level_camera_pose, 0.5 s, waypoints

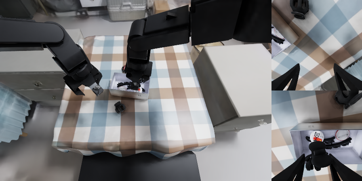R 14 446 308, 1 100 0, -99 1 16, 46. L -182 416 249, 1 100 1, -69 1 -73, 65. Base. Camera 545, 0 87 49, 100 0 0
R504611327501600500401501516046 L455604312501600501431501427065 B500500500

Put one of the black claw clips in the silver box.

R503620327500600500403500524027 L455604312501600501431501427067
